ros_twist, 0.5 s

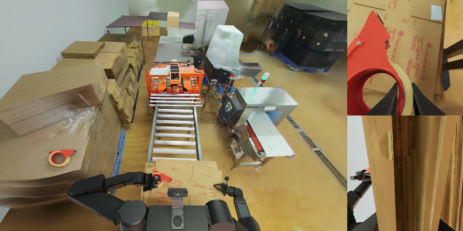R 236 -328 967, 32 94 -14, -2 -14 -99, 34. L 210 122 1123, -2 -60 -80, -100 0 2, 21. Camera -73 45 2155, 67 -4 -74, -2 -100 3

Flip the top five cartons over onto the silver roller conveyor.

right_twist: {linear: {x: 0.000, y: -0.001, z: 0.001}, angular: {x: 0.00, y: 0.00, z: 0.00}}
right_gripper: {position: 0.000}
left_twist: {linear: {x: -0.007, y: 0.027, z: 0.004}, angular: {x: 0.00, y: 0.00, z: 0.00}}
left_gripper: {position: 0.000}
